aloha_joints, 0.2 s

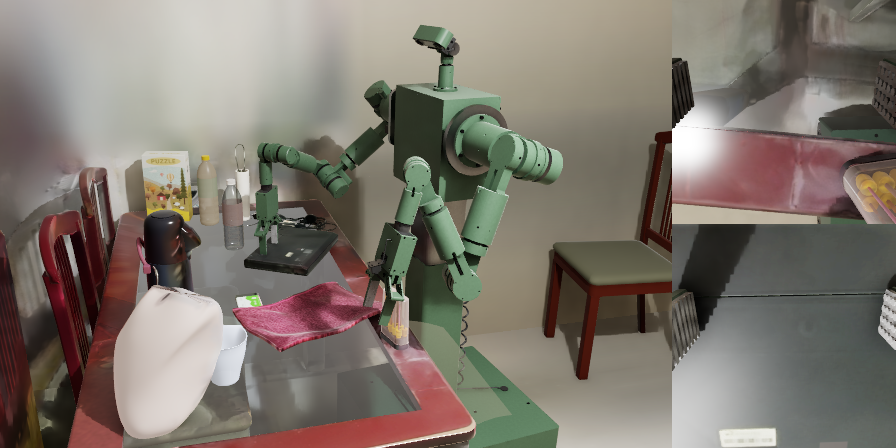R joints 139 -84 52 77 34 -114 -104, 449 -348 32, -1 -2 -100, -61 -79 2, 85. L joints -109 -87 110 -138 -6 140 -24, 392 425 153, 27 -1 -96, -2 -100 0, 85. Camera 943 1678 878, -32 -88 -34, -94 34 0
[-1.911, -1.525, 1.916, -2.407, -0.113, 2.443, -0.411, 0.99, 2.425, -1.462, 0.904, 1.348, 0.595, -1.995, -1.807, 1.00]

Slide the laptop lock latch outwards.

[-1.911, -1.525, 1.916, -2.407, -0.113, 2.443, -0.411, 0.99, 2.423, -1.458, 0.908, 1.360, 0.598, -2.001, -1.807, 1.00]
